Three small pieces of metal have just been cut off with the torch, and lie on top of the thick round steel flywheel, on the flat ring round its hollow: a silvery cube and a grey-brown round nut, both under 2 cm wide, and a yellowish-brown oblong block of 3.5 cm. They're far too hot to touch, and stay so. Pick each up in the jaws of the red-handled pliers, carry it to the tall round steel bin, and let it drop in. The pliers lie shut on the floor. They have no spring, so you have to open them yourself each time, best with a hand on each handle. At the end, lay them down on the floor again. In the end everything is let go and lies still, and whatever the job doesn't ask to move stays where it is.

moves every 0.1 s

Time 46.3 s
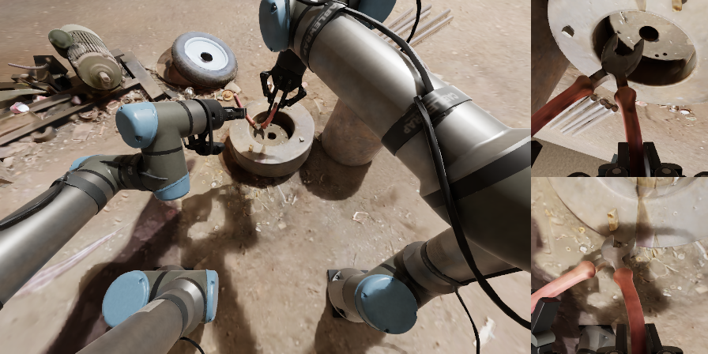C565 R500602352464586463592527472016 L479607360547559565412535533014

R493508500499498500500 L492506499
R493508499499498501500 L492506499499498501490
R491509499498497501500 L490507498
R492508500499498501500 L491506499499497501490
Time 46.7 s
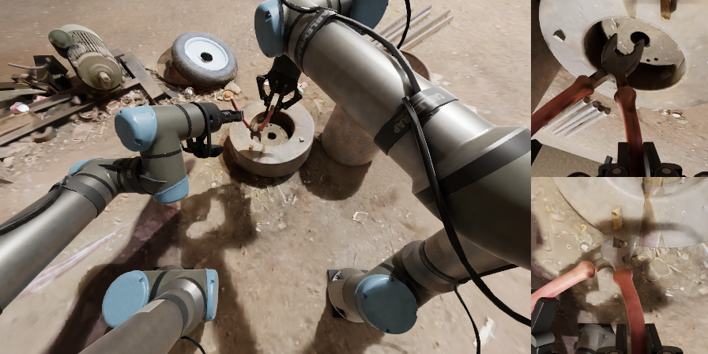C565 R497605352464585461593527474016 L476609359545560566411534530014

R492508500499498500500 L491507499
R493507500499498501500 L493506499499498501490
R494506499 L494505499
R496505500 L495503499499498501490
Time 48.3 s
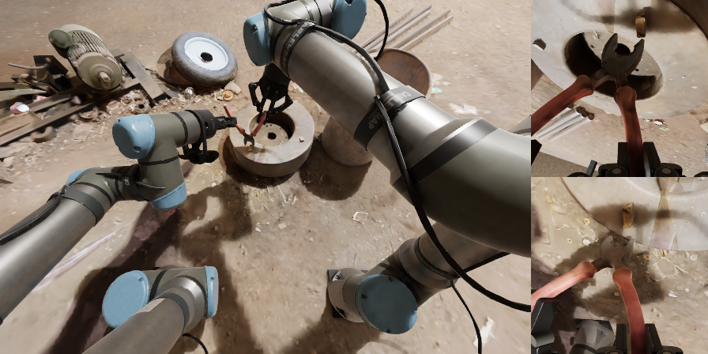C565 R492610352465583457593528478016 L470614358541563566409533524014

R498503499 L498501500
R498503500 L497502500
R498503499499499501500 L497502500
R497502500 L497502500
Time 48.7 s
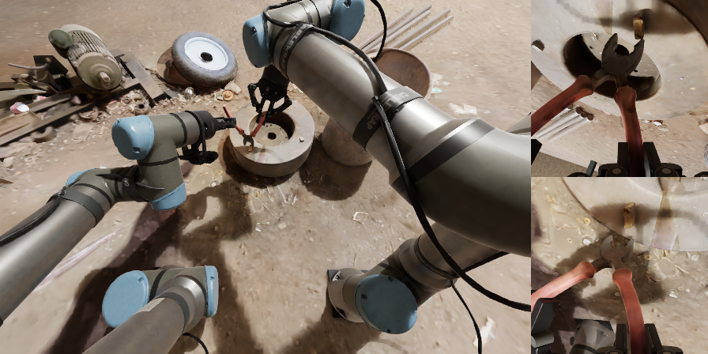C565 R491611352464583456593529478016 L469614358541563566409533524014

R497503500 L497502500500499501490
R498502501 L498502500
R499502500 L498501501
hold
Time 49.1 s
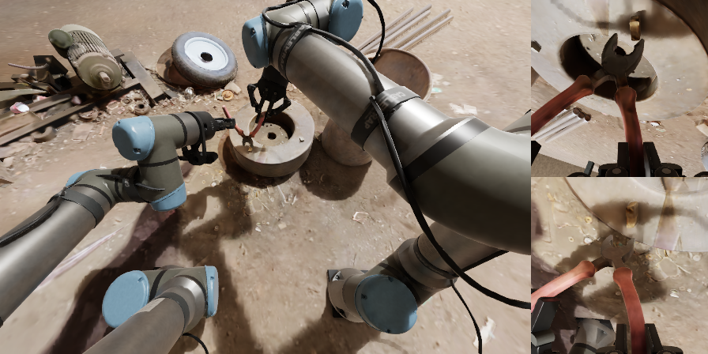C565 R491611352464582456593529479016 L469615358540564566408533523014

hold
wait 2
R500502502 L500501501500499499490
R501504503500498500500 L500503502
R503507507500497501500 L501507504500497499490
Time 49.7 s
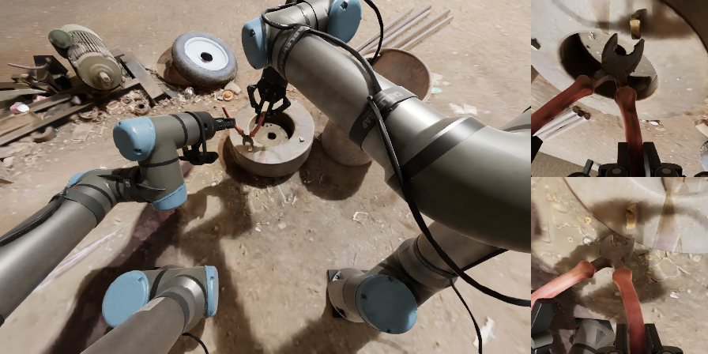C565 R491612352465582456593529480016 L469615358539563567408533522014

R504509509500496501500 L502511505500496500490
R504507508 L502509503500496500490
R502508507500497500500 L501509503500497499490
R503508507 L501508503500497499490
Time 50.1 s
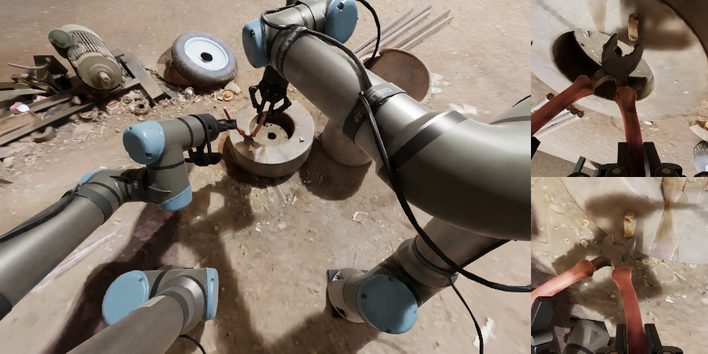C565 R492615355466582454594530483016 L469618360537563569408534518014

R502509507500497500500 L502509503
R502508505 L501509502
R501509504 L501510501500499500490
R502510503500499500500 L501511501
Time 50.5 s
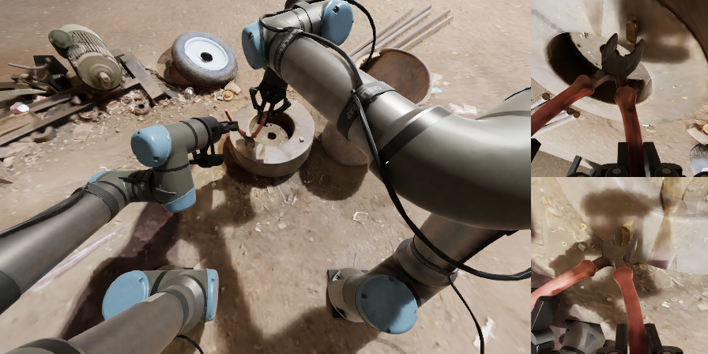C565 R492618356467582454594530485016 L469622361536562569408534517014

R502509502 L501508500
R501507501 L500507500
R501507501 L500506499
R501505500 L500505500
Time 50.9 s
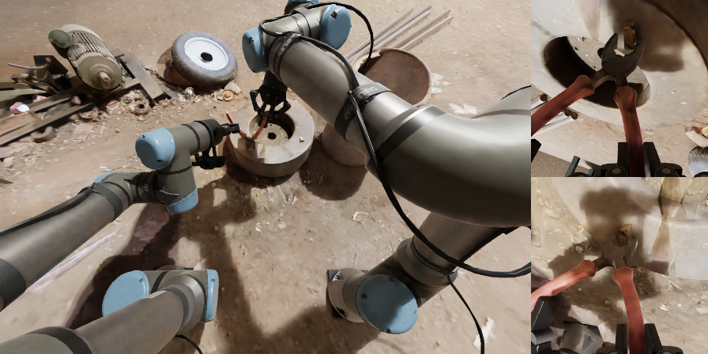C565 R492620357467582453594530486016 L470624361535562570407534516014

R501504500 L500503500
R501503501 L500503500
R499502501500500498500 L501501499501499501490
R498501501500500497500 L502500499501499503490
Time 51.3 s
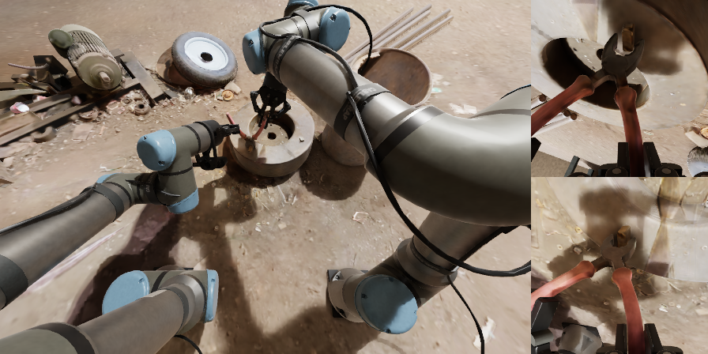C565 R492621357468582453595529486016 L470625361535562570407534516014

R497499501500500495500 L503499499501500504490
R497498501499500496500 L503499500500500505490
R496498501499500496500 L503499500500500504490
R497499501499500496500 L503498500500500504490
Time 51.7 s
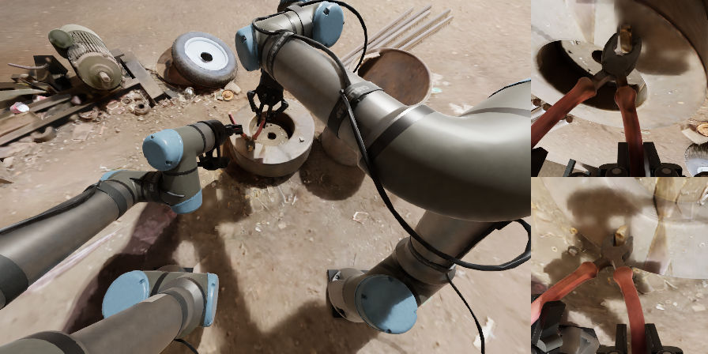C565 R491620357472583453596524485016 L471624360531564570405529516014

R497499501500500496500 L502498499501500503490
R497499501500500496500 L503498500501501504490
R497499501 L503498500501500503490
R497500501499500497500 L503498500500500503490
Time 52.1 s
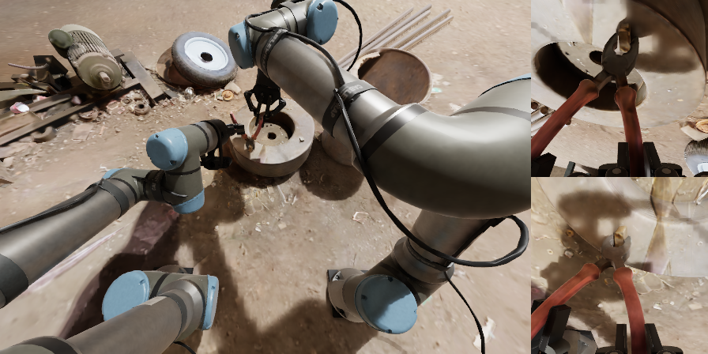C565 R490620357475584453597520485016 L471624360529565571404525516014

R499500500
R498500500 L501499500500500502490
R499499500500500498500 L501499500501501502490
R498499501500500497500 L502499500501501503490
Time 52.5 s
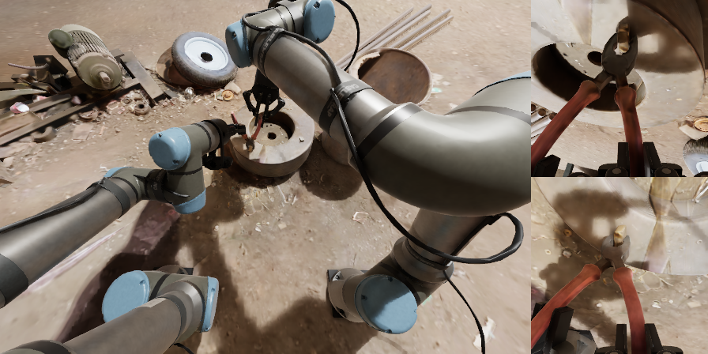C565 R489620357477585452597517485016 L472624360527565571404522516014

R497499501500499496500 L502499500501500503490
R497500501500499497500 L503499499500500503490
R497499501499500497500 L502499499500500503490
R498499501 L502499500500500503490
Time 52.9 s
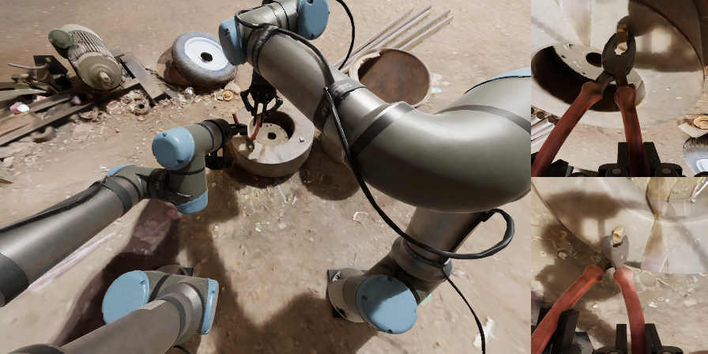C565 R489619357481585451598514485016 L473623360525566571403519516014

hold
hold
hold
hold
R499496500 L501496500
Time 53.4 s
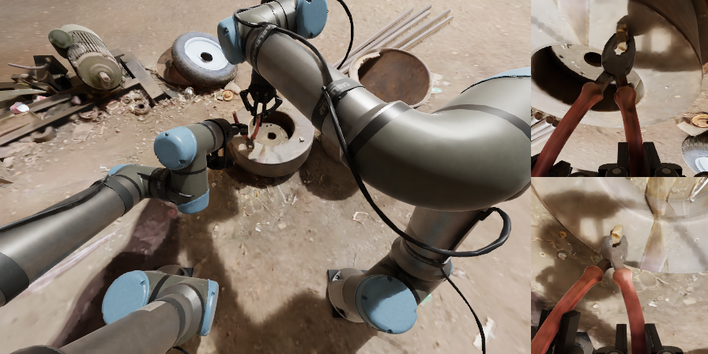C565 R488619357481585451598513485016 L473623360524566571403518516014

R499493500 L501492500
R501488500 L503487500
R503485501 L504485500
R506484501 L507483501
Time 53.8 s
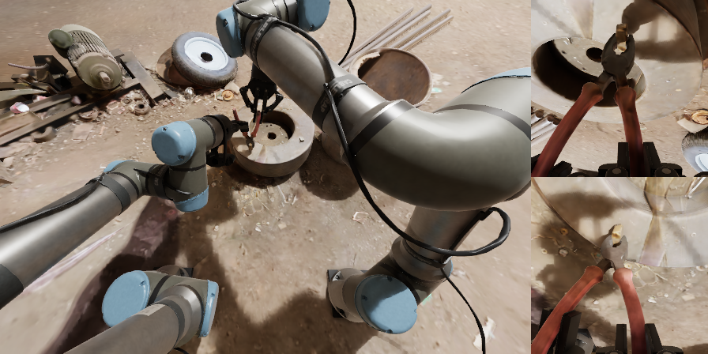C565 R489615358481585451598513485016 L474619360524566571403517516014

R507484502 L508483501
R508485502 L509484501
R508484502 L508483501
R505489501 L506489501
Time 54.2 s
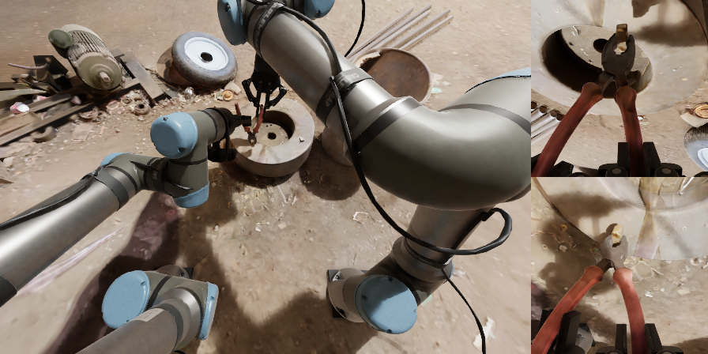C565 R491610358481585451598513485016 L476614361524566571403517516014

R503494501 L504494500
L502498500
L501498500
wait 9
R504495501501501499500 L505495501501502500490
R507492501501502499500 L509492502501503500490
R511489501501504499500 L513489503501505499490
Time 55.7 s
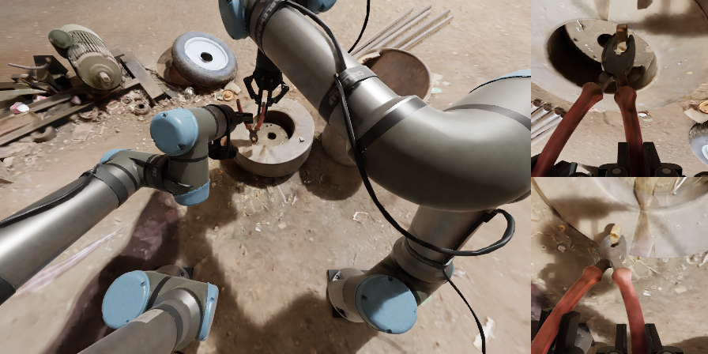C565 R493608358482585451598512484016 L478612362525566571403517518014

R512488501501505500500 L514489503501505499490
R512487501502505500500 L514488503501505499490
R512488501502505499500 L514488503501505499490
R512488501501504499500 L514488502501505499490
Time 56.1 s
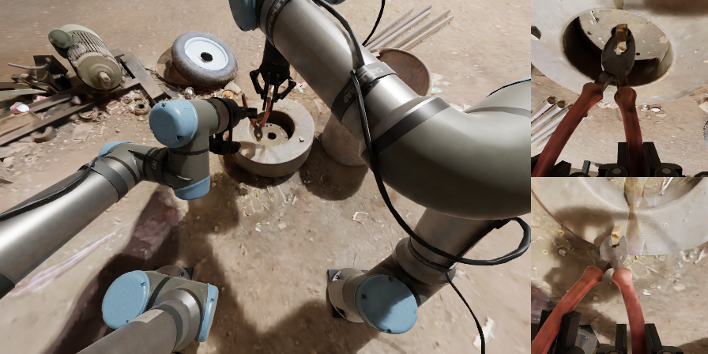C565 R497604359479586454597511478016 L482608363530565570405518524014

R512488501501505499500 L514488502501505499490
R512487501501505500500 L514488503501505499490
R513487501502505500500 L514488503501505499490
R513488501501504500500 L514489503501505499490
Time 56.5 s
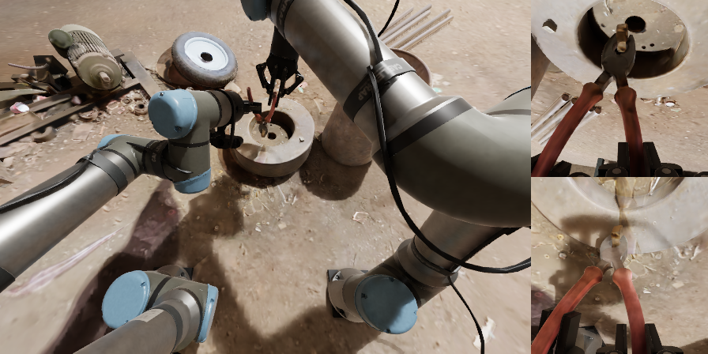C565 R501600359477587456595511472016 L487604364534564569406519529014

R512488500501504499500 L514489502501505499490
R512488501501505499500 L514489503501505499490
R512487501501505499500 L514488503501505499490
R512487501501505500500 L514488503501505499490
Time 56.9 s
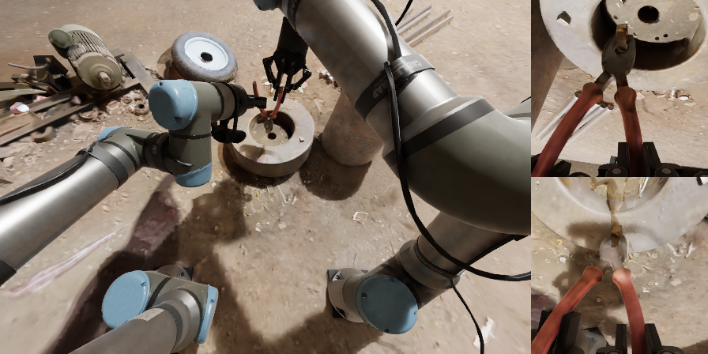C565 R506596359476588458594510467016 L491600365539562568408519535014

R512487501501505499500 L514488502501505499490
R512488501501505499500 L514488502501505499490
R512488501501505499500 L514488502501505499490
R512488501501504500500 L515488503501506499490
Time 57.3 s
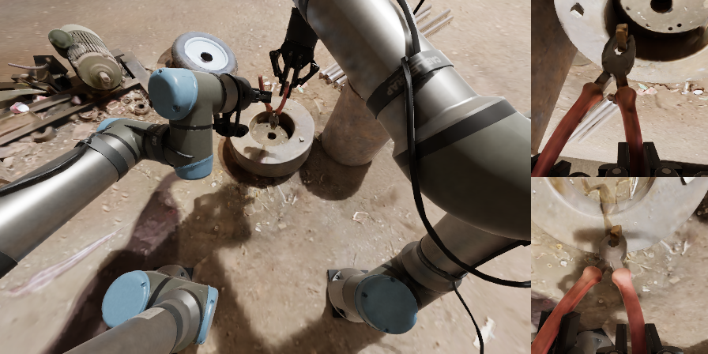C565 R510592360475588460592509462016 L496596367543561566411520540014

R512487501502505500500 L515488503501506499490
R512488501502505499500 L515488503501505499490
R512488501502505499500 L514488502501505499490
R512488501501504499500 L514489502501505499490
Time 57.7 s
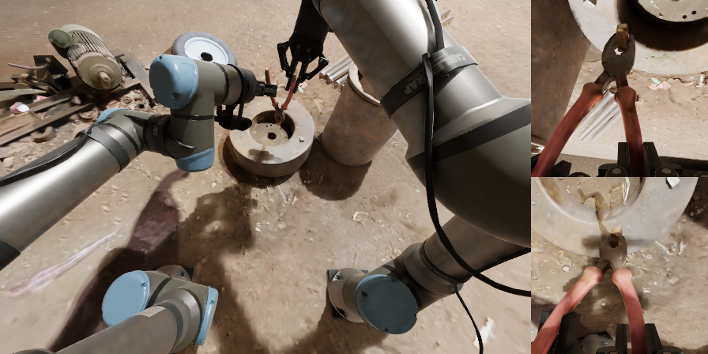C565 R514588360473589463590509457016 L500592368548560564413520546014

R512487501501504500500 L514487502501505499490
R512487502501505500500 L514488502501505499490
R512488501501505500500 L514488502501505499490
R512488502501505499500 L514488502501505499490
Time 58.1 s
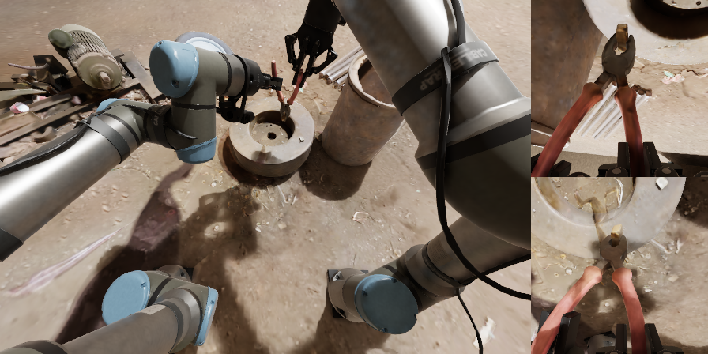C565 R518584361471589465587509452016 L505588369552559562416521551014

R512488502501505499500 L514488502501505499490
R512488502501505499500 L514488502501505499490
R512488501501505499500 L515488502501506499490
R512488502502504499500 L515488502501505499490
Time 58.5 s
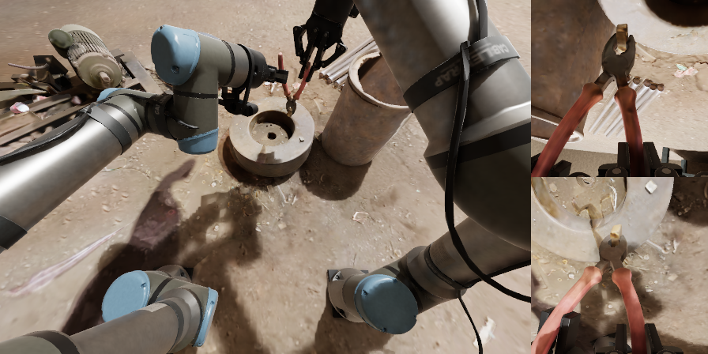C565 R521580361471590468584508446016 L509585370556558559420521556014

R512488502502504499500 L515488502501505499490
R512488502502504500500 L515488502501505499490
R512488501501505500500 L515488502501506499490
R512488501501505499500 L515488502501505499490
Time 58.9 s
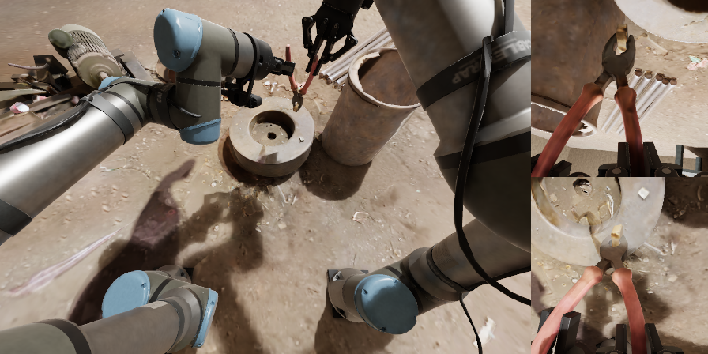C565 R525577362469591471581509442016 L514581372560557556423521561014

R512488502501505499500 L514488502501505499490
R512488502501505499500 L514488502501505499490
R511488502501505500500 L514488502501505499490
R512488502501505499500 L514488502501505499490
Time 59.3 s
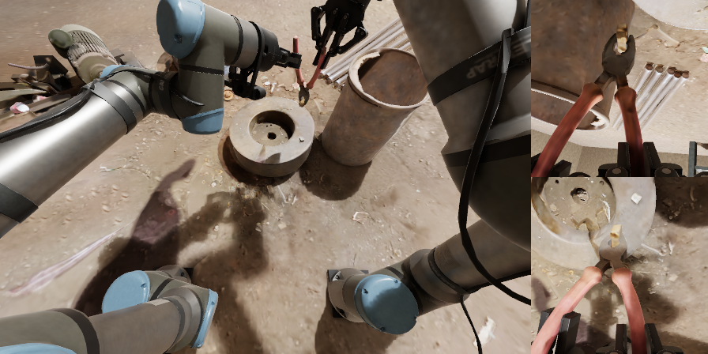C565 R529573362469591473578508437016 L518577373563556554427521565014

R512488502502504499500 L515488502501505499490
R512488501502504499500 L515488502501506499490
R512489501502504499500 L515489501501505499490
R511488502501505499500 L514488501501505499490
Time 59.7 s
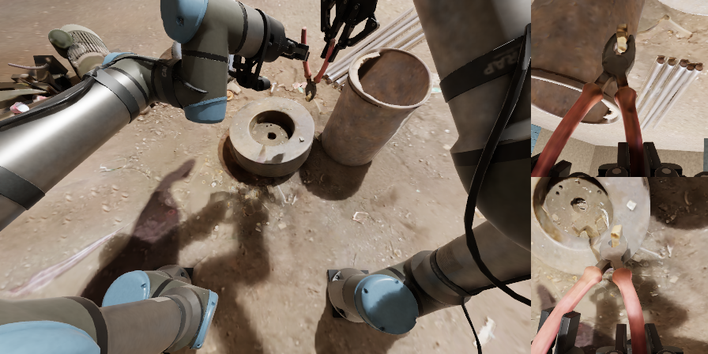C565 R533569363469592476574508434016 L523573374567554550431521569014

R512488502501505499500 L514489502501505499490
R512488502501505500500 L514488502500505500490
R512490502501505500500 L514490502500505500490
R512489502501505499500 L514489502501505499490
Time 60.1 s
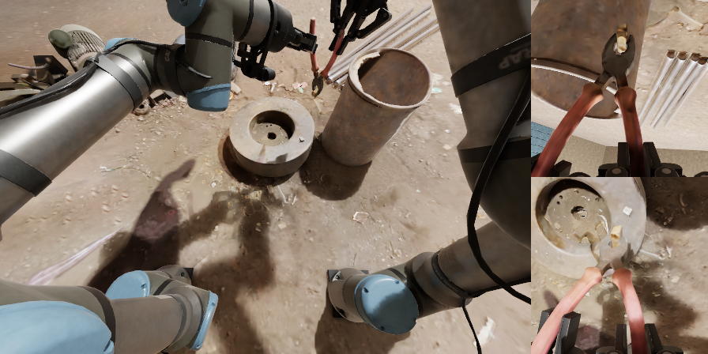C565 R537565363468592479570508429016 L527569376570554547435521573014

R511488502501505499500 L514489502501505499490
R512488502501504499500 L514488502501505499490
R511489503501504499500 L514490502500505500490
R511490503501505499500 L514490502501505499490
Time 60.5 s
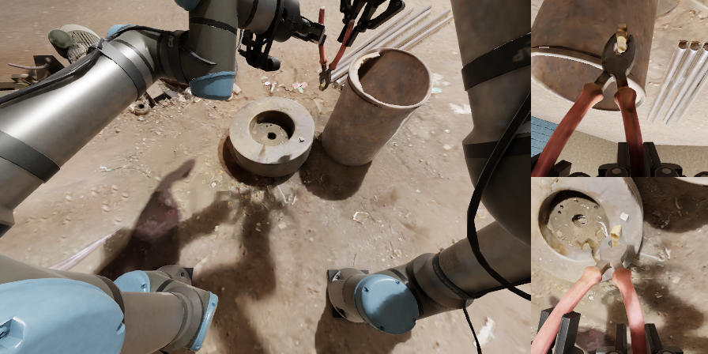C565 R541561364468593481567508426016 L531565377573553543440520577014

R511490503501505499500 L514490502501505499490
R512490502501505500500 L514490502501505499490
R512489502501504499500 L515489501501505499490
R512491503501505499500 L515491502500505499490
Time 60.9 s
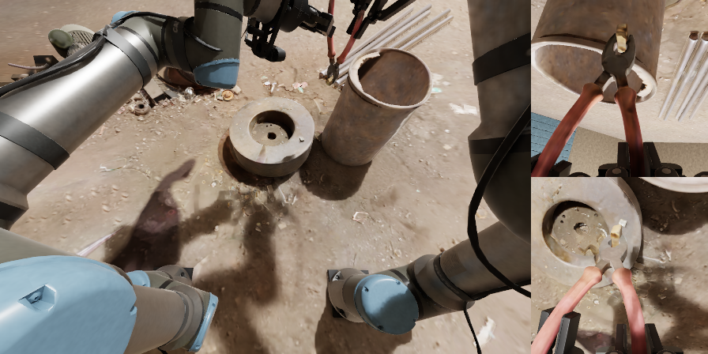C565 R544557365467593484562509422016 L536561378576551540444520581014

R512490503501505499500 L515491502501505499490
R512491503501505499500 L515491502501506499490
R512491503501505499500 L515491502501505499490
R513493504501505499500 L516493502500505500490
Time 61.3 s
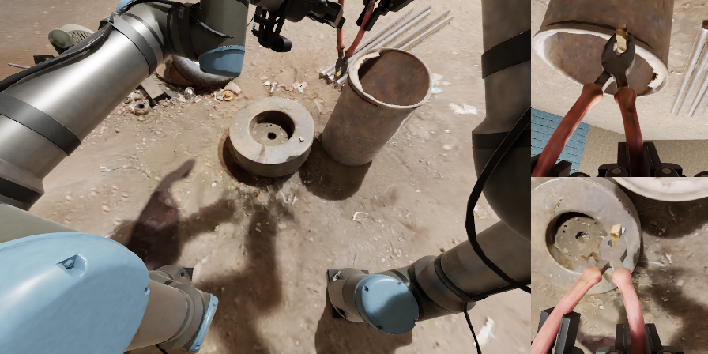C565 R548554366468594487557509419016 L541558379579550536450520584014

R514494504501505499500 L517494502500505500490
R514494503501505499500 L517494502501506499490
R514494503502505499500 L517494502501506499490
R514495504502505499500 L517495502501505499490
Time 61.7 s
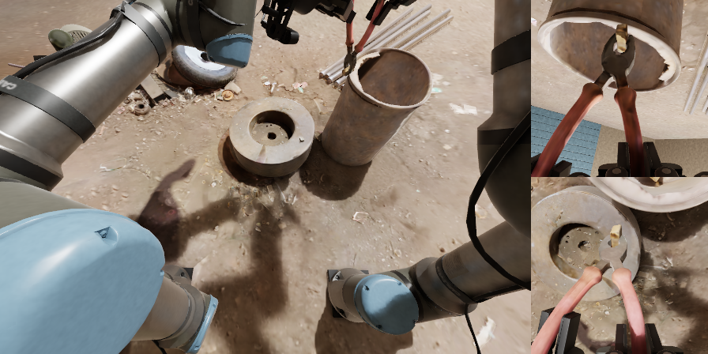C565 R553552367468594490552509415016 L546556381581549531455519587014

R515495504502505499500 L517495502501505499490
R515496504501505499500 L517496502501505499490
R515497504501505499500 L517497503501506499490
R515498504501505499500 L518498503500505499490
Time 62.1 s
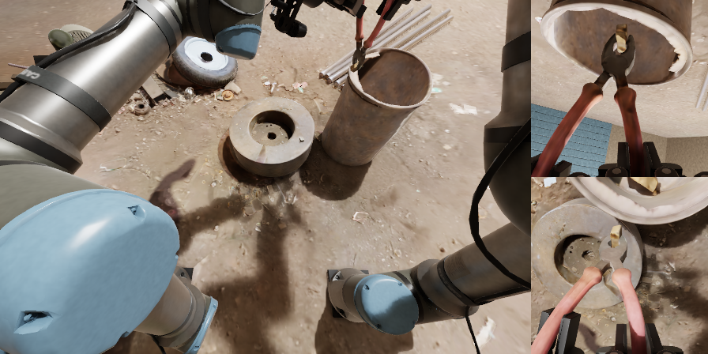C565 R558551368468595493547510412016 L552554383583548527461518590014

R515500504501505499500 L518500502500505499490
R515500504501505499500 L518500502500505499490
R515500504501505499500 L517500502501505499490
R515500504502505499500 L518500502501505499490
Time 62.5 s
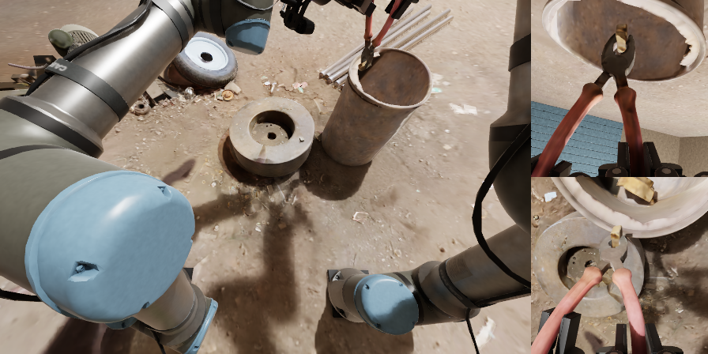C565 R562551369469595496542510410016 L558554384585547522466518592014

R515501504502504499500 L518500502501505499490
R516502504502504499500 L518501502501506499490
R515501503501504499500 L517501501501505499490
R510501502501503500500 L512501500501503500490
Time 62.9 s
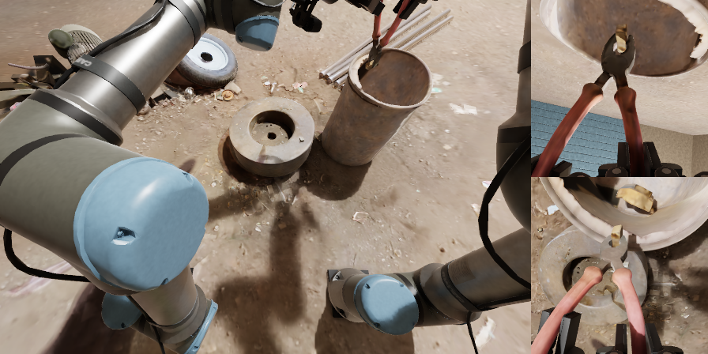C565 R567551370469595498538511408016 L563555386587546518471517594014

R510501502501503499500 L511501500500503500490
R510501503501503500500 L511501501500503500490
R511501503501504499500 L513501501500504499490
R510501503501503500500 L512501500501503499490
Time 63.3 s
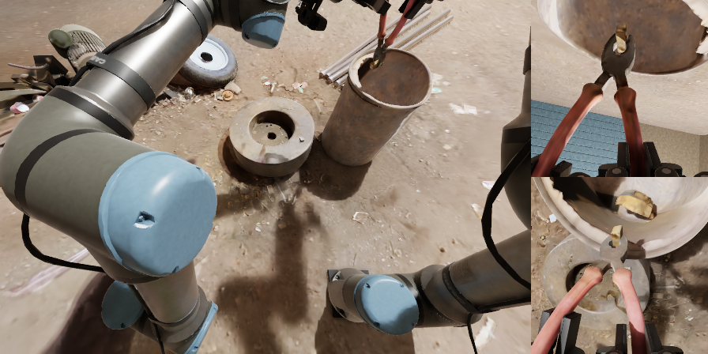C565 R570552371470595500534511407016 L567555387588546516474517595014

R509502503501503499500 L511501500500503499490
R509501502 L511500500500503500490
R507501502 L509501500
R507500501500502500500 L508500499501502500490
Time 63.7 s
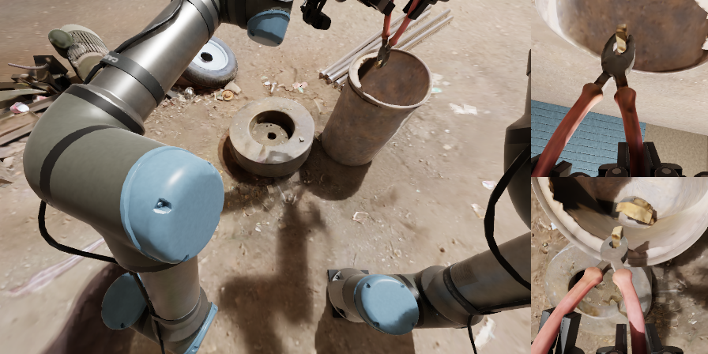C565 R573552372470595502532512406016 L570556387588546513477517596014

R506501502 L507500499501502499490
R506501502500502500500 L507501499
R506501502501501499500 L507501499
R505501502 L506501499500502500490
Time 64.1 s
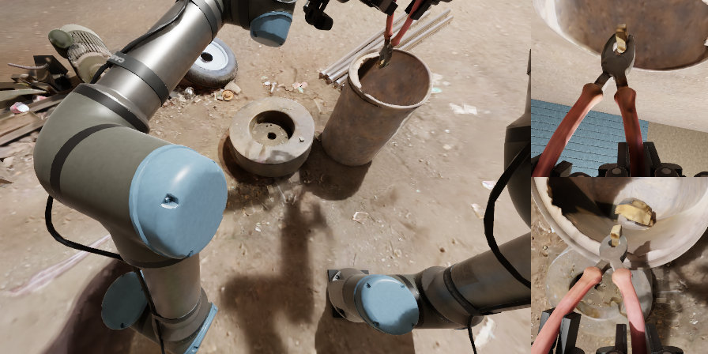C565 R574553372470595502531511405016 L571556388588545512478516596014

R505500502501502499500 L506500499
R505500501 L506500499
R505500501 L505500499
R505500501 L505500498500502499490
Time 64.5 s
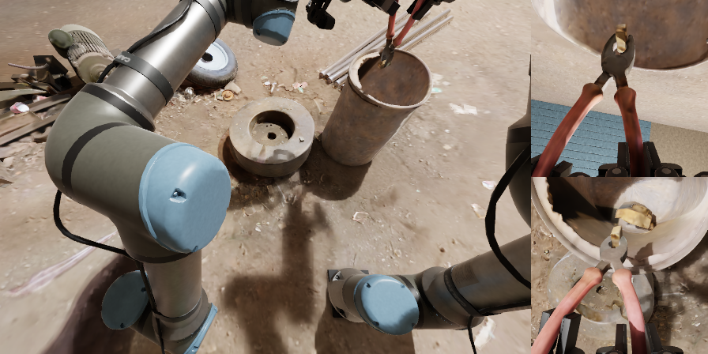C565 R575553372471596503529511405016 L573556388589545511480516597014

R504500501501501500500 L504500498
R504500501 L505500499
R504500502 L504500499
R504500501 L504499499
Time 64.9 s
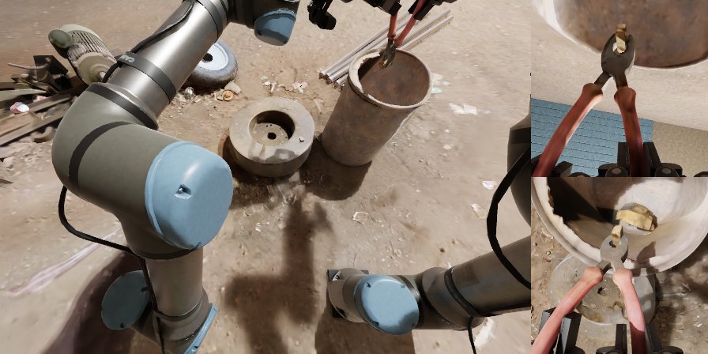C565 R576553373471596503528512405016 L574556388589544510481516597014

R503500501500501499500 L504500498500501500490
R504501502 L504500499
R504501501 L504500499
R504500501501501500500 L504500499500502500490
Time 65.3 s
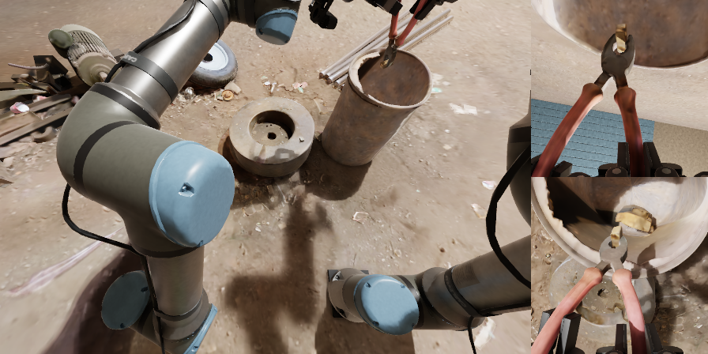C565 R577553373471596503528512405016 L575556389589544510481516597014

R504500501 L505500498
R503500501 L504500498
R502500501 L503500498
R502500501 L502500498
L502500498
L502499498
L502499498
L502499498
L501499498
L501499498
L501499498
L501499498
L501499498
L501499498
L501499498
R503501496505499501500 L501501501495502499490
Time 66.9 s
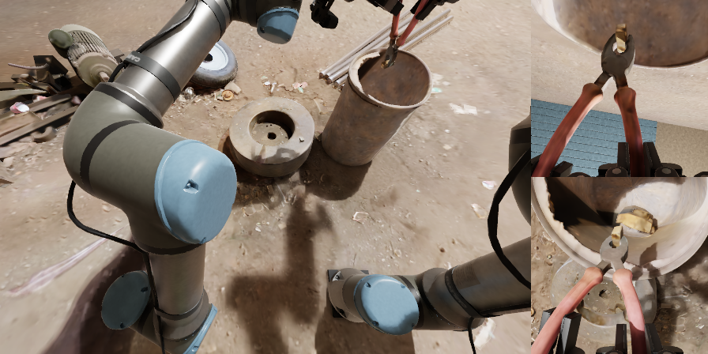C565 R578553373471596504527513405016 L575557389589545508483516597014

R504503492510498502500 L501502505490503497490
R505504488513497503500 L500503508487504496490
R505503488513496503500 L498505510487503497490
R499501491508498502500 L493503505492502498490
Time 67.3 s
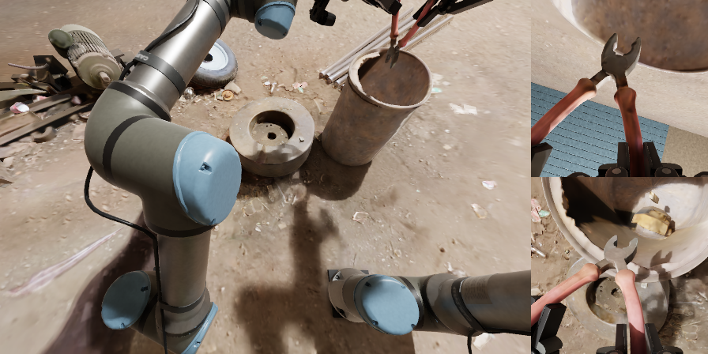C565 R579555370467593517530527408016 L575558391591541498488531594014

R492499493504500500500 L488501501496501499490
R487497496 L486500498
R486498495 L485497496
R486498496 L485497496501501500490
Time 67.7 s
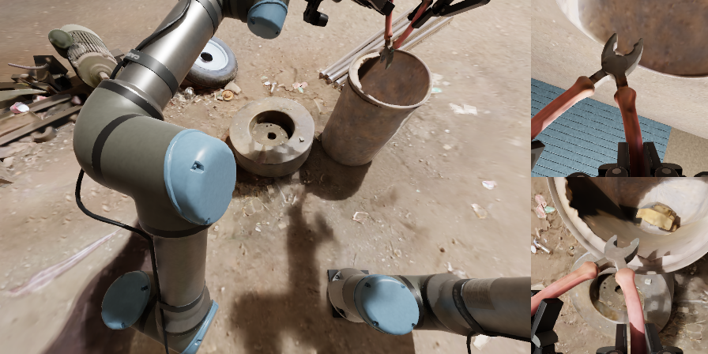C565 R574554368467593518529528409016 L571558391591541497489532594014

R485498495 L483497496
R485497495 L484497496
R485497495500501500500 L484497495
R485497495 L484497495
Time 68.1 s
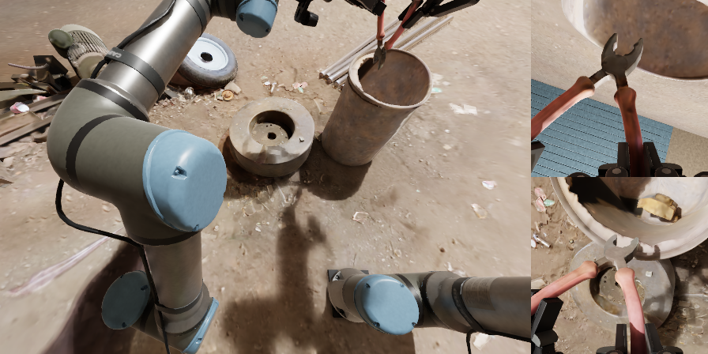C565 R568553367467593518529528409016 L565557389591541496490532594014

R485498496500502500500 L484497496500501500490
R485498495 L484497496
R485498495 L484497496
R485498495 L484498496
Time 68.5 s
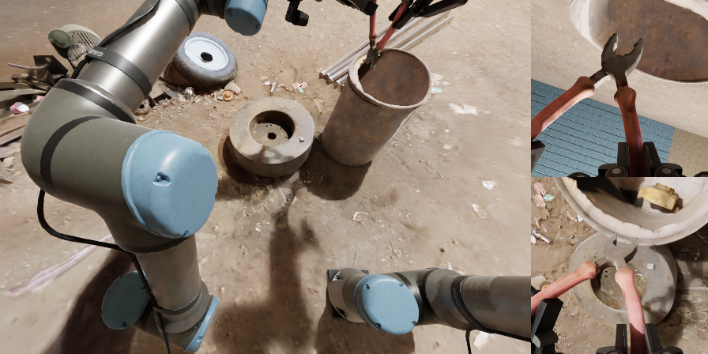C565 R563553365467593519528528408016 L560556388591541496490532594014

R485499496500501499500 L484499496500501500490
R485500496 L484499496
R485501496 L484501495
R485502495500501500500 L484502495
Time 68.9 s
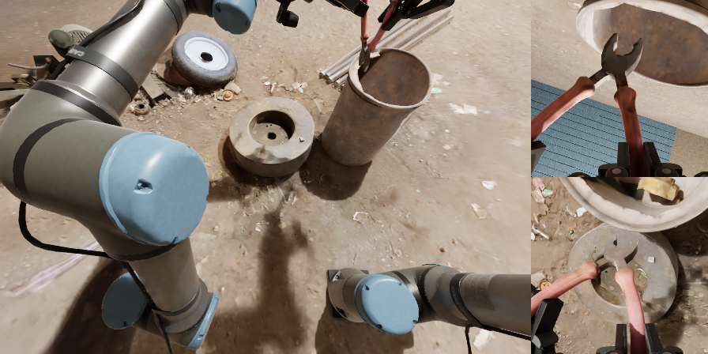C565 R557553364468593519527528408016 L555556386591541495491532594014

R485503495 L484503495501501500490
R486504495500502500500 L484503496
R487506496 L485505497
R487507496 L485506497
